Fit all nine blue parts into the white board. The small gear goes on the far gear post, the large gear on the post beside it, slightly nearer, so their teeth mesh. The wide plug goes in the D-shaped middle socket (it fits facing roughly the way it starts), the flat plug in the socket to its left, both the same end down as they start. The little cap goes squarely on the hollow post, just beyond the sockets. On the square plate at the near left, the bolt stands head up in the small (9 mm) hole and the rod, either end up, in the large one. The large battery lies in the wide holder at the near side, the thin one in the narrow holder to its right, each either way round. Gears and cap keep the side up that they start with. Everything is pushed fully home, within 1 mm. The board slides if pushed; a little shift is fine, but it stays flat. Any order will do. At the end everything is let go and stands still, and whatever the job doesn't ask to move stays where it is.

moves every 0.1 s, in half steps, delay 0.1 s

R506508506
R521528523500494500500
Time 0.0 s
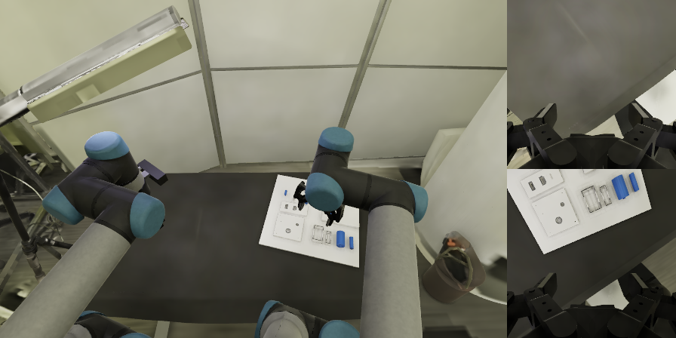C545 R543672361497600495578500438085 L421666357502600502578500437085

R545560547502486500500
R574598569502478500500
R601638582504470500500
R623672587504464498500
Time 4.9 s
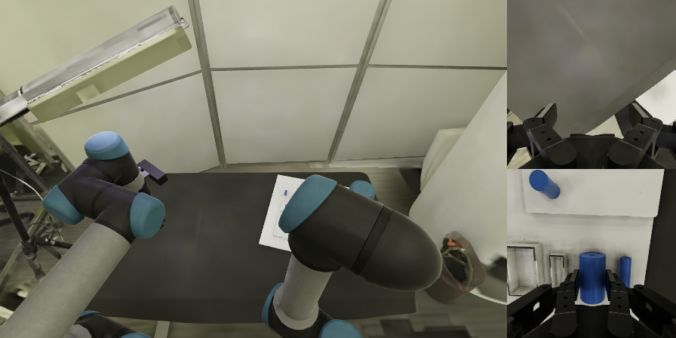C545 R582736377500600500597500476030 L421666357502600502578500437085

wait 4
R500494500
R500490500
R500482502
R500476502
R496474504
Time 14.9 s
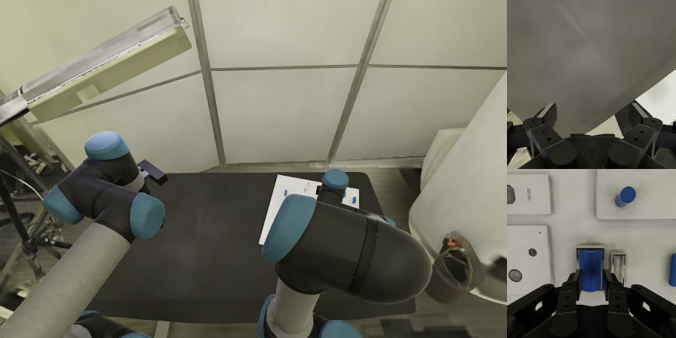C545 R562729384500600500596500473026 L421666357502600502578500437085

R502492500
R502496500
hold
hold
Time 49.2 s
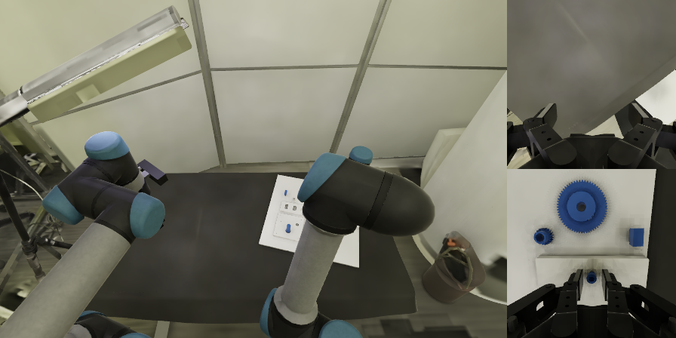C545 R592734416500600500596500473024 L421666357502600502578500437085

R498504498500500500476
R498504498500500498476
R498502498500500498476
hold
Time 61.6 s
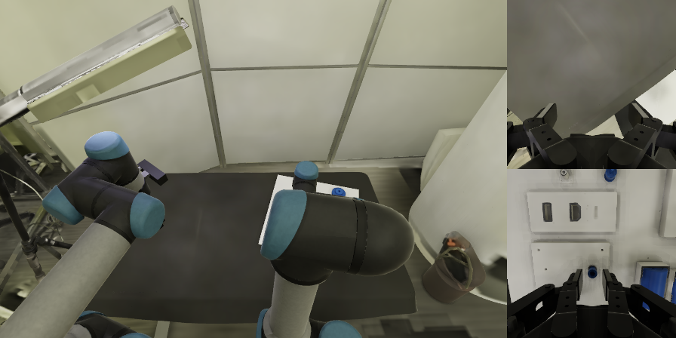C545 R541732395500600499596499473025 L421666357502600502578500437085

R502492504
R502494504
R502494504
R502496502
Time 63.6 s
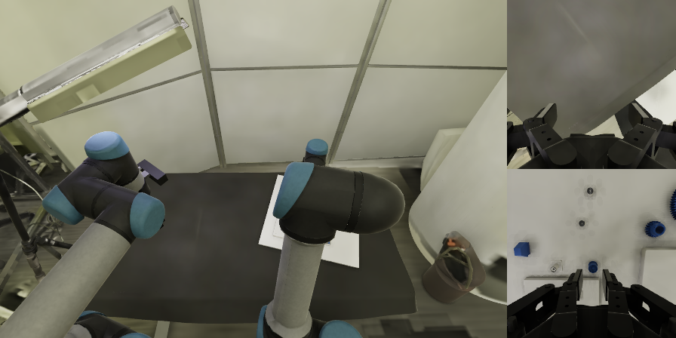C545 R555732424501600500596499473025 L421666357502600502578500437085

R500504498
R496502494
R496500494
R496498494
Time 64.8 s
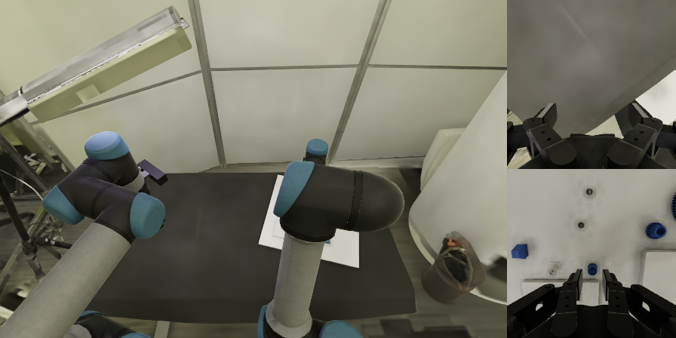C545 R555732424501600499596499473025 L421666357502600502578500437085

hold
R500506500
R500512500
R500516500
R500522498
R500526498
R498528498
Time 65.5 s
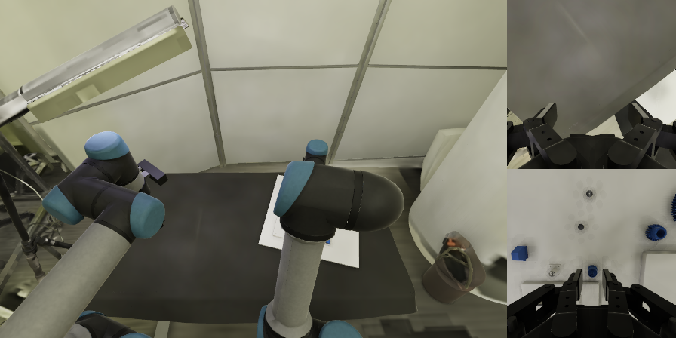C545 R555733425501600500596499473025 L421666357502600502578500437085

R498524496
R498524496
R498524496
R498520496
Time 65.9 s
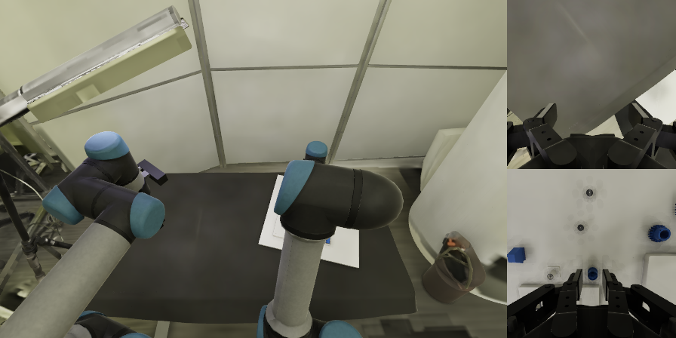C545 R555735425501600500596499473025 L421666357502600502578500437085

R500520496
R500520496
R500518496
R500518496
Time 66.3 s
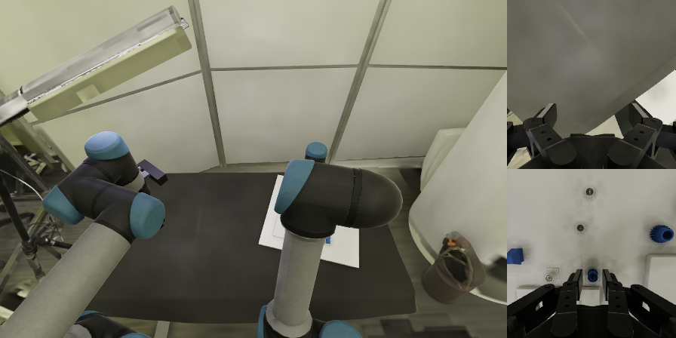C545 R555736425501600500596499473025 L421666357502600502578500437085

R500516496
R498514494
R498512494
R498512494
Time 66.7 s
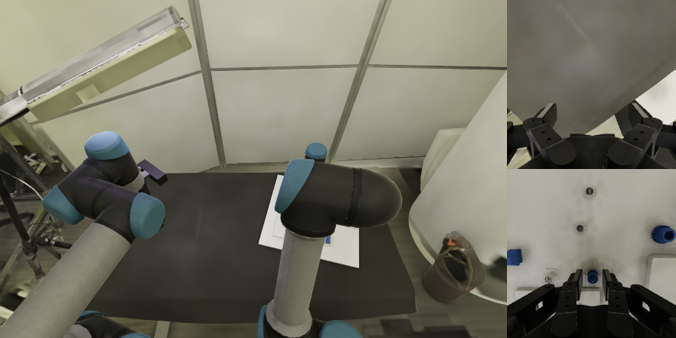C545 R555737425501600500596499473025 L421666357502600502578500437085

R500510496498500502475
R500510496498500502475
R500510496498500502475
R500508496
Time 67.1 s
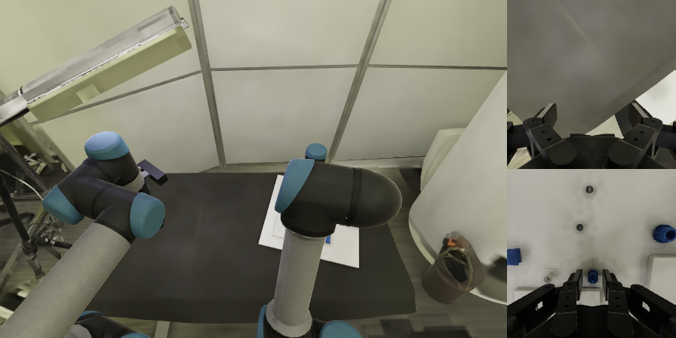C545 R555738425501600500596500473020 L421666357502600502578500437085

R500504498500500500485
R498498496500500500488
R500498496500500500488
R500498496500500500488
R500498496
R500498496
R500498496
R500498496
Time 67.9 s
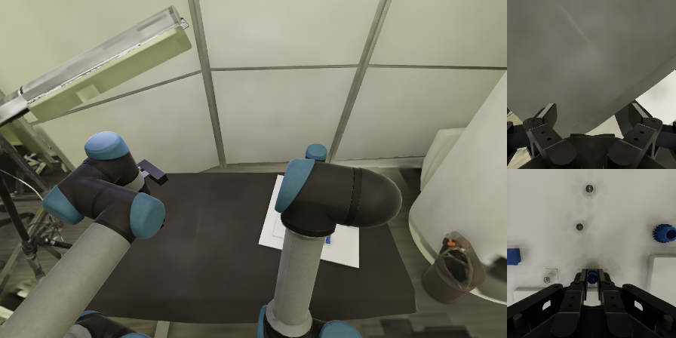C545 R555738424500600500596500473012 L421666357502600502578500437085

R500496496
R500492496
R496484498
R492476498
R494478500
R494478502
R498482504
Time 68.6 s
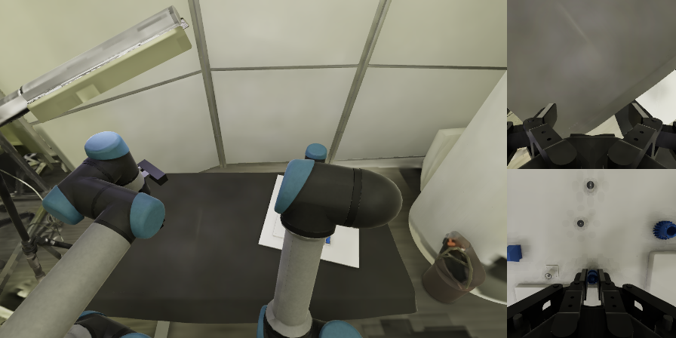C545 R554737424500600499596500473012 L421666357502600502578500437085

R498484506
R500486506
R500486506
R500488506
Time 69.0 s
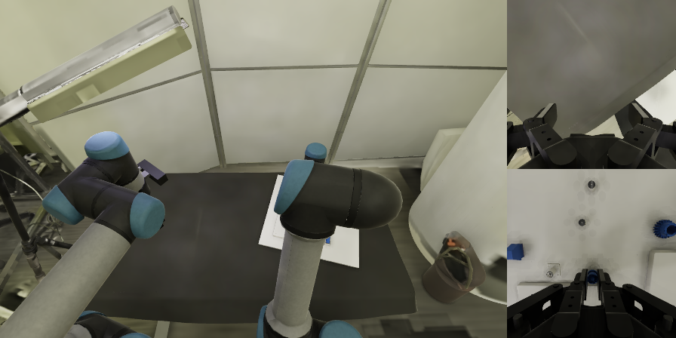C545 R554736423500600499596500473012 L421666357502600502578500437085

R500490504
R500494502
hold
hold
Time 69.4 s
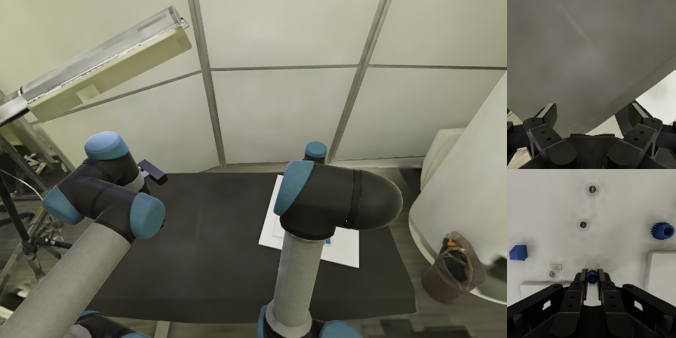C545 R554735424500600500596500473012 L421666357502600502578500437085

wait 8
R473496508
R426484524
R400476530
R410478527
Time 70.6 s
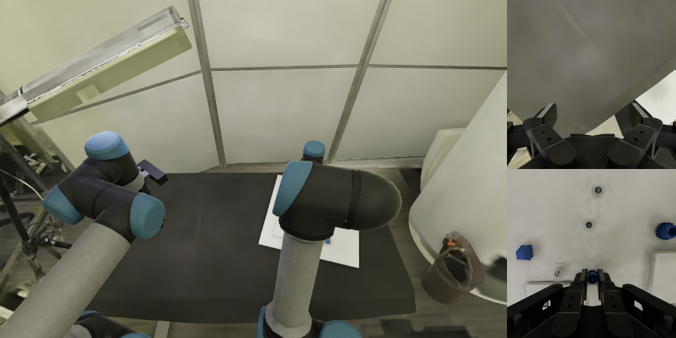C545 R551734425500600500596500473012 L421666357502600502578500437085

R435484518
R463490512
R482496507
R494498504
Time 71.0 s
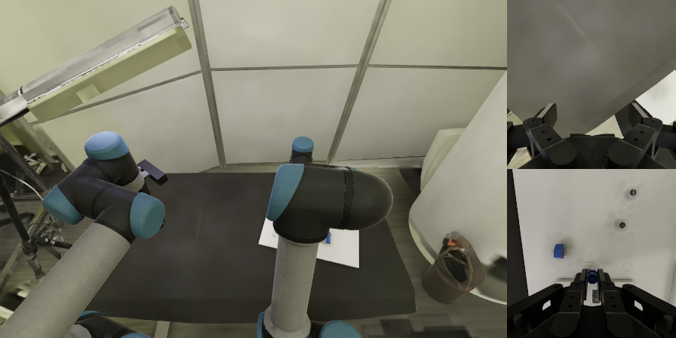C545 R542732428500600500596500473012 L421666357502600502578500437085

hold
R506502498
R508502498
R506502498
R506502498
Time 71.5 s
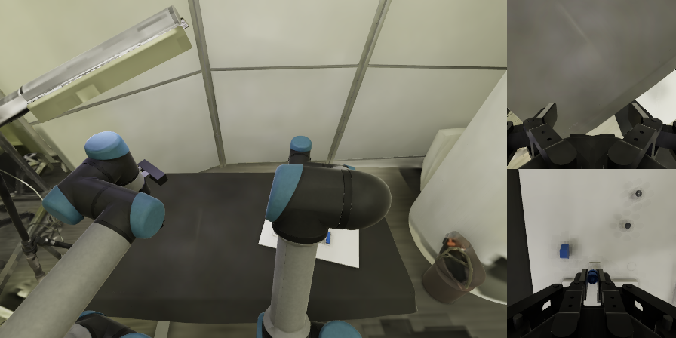C545 R541731428500600500596500473012 L421666357502600502578500437085

R504502498
R502502498
hold
hold
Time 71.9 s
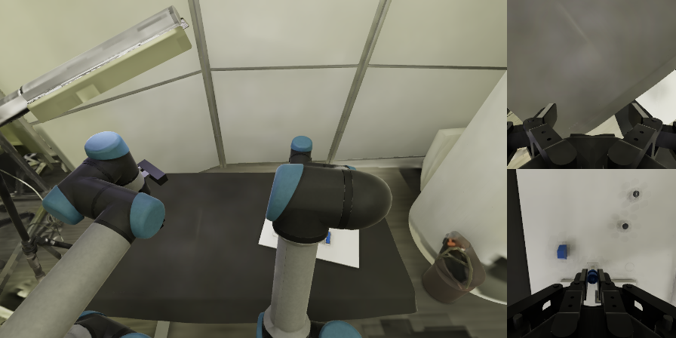C545 R541731428500600500596500473012 L421666357502600502578500437085

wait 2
R500502500
R500504500
R500508498
R498508498
R500508498
R500508500
R500506500
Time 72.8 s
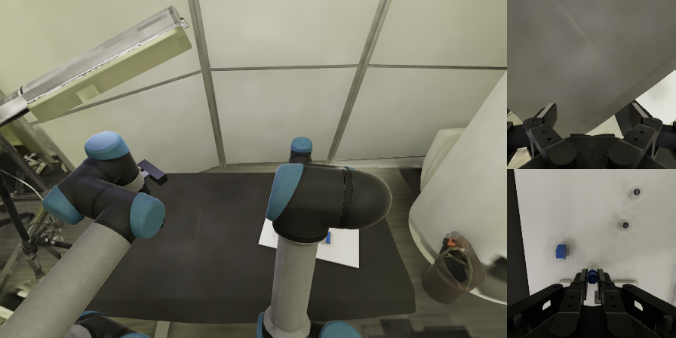C545 R541732428500600500596500473012 L421666357502600502578500437085

R500506500
R500506500
R500506500
R500506500
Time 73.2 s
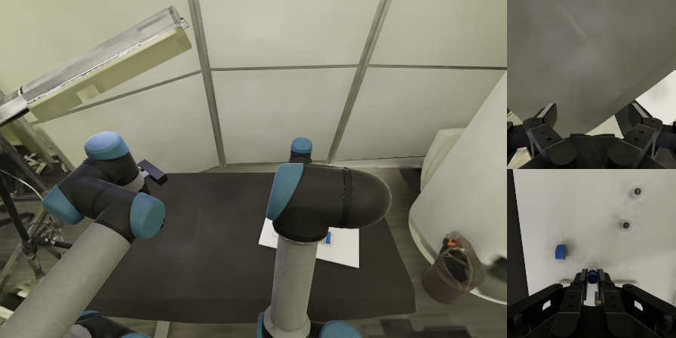C545 R541733428500600500596500473012 L421666357502600502578500437085

R500504500
hold
R500504500
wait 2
R500504500
hold
R500504500
